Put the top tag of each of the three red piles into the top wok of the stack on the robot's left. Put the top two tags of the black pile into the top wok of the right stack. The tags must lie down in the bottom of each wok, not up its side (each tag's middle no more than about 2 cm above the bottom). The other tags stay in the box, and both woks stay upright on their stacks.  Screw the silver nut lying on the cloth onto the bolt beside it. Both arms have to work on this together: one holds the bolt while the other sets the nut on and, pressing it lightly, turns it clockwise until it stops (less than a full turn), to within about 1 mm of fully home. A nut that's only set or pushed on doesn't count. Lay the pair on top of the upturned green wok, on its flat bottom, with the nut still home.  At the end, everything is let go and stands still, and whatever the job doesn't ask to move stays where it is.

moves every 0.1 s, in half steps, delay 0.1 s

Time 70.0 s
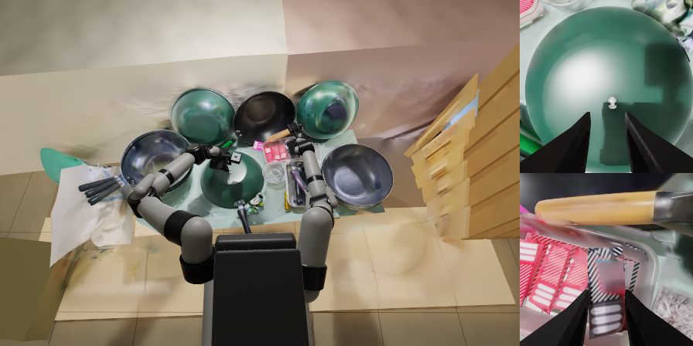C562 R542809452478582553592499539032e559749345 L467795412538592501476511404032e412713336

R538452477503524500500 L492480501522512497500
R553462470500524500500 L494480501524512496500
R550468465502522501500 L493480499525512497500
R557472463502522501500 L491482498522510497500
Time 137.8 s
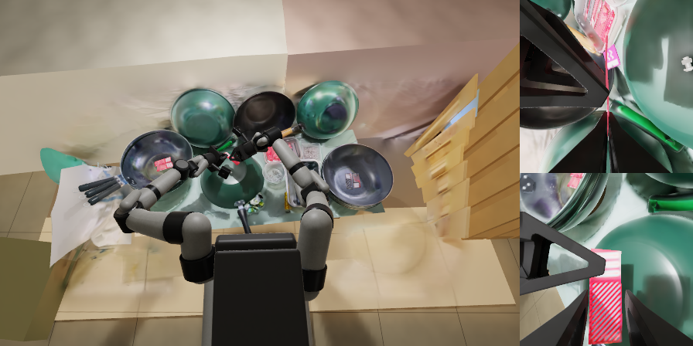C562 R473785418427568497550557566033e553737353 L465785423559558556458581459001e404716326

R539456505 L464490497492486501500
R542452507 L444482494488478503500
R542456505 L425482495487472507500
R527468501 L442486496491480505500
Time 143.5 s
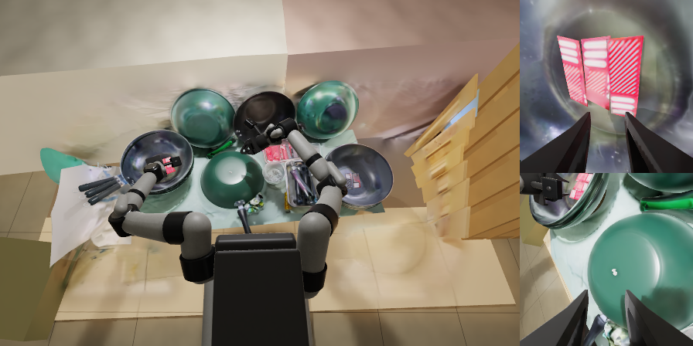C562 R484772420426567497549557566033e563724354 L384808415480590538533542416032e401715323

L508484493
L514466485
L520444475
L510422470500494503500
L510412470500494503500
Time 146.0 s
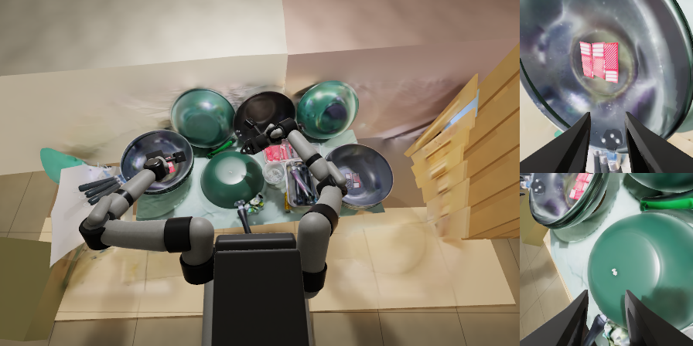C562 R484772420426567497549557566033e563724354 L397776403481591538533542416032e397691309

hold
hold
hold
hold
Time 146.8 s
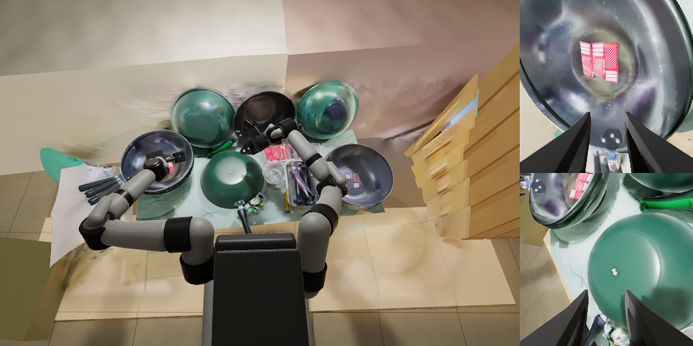C562 R484772420426567497549557566033e563724354 L397776403481591538533542416032e397691309

done
